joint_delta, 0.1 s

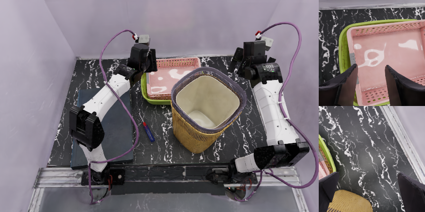R joints 5 82 97 -56 25 21, 363 -332 315, 72 -37 -59, -45 -89 0, 92. L joints -29 103 96 -21 -13 -18, 474 79 256, 86 -21 -46, -15 -97 17, 44. Camera -181 25 951, 51 1 -86, -1 -100 -2

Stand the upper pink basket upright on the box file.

L526542434593446467501
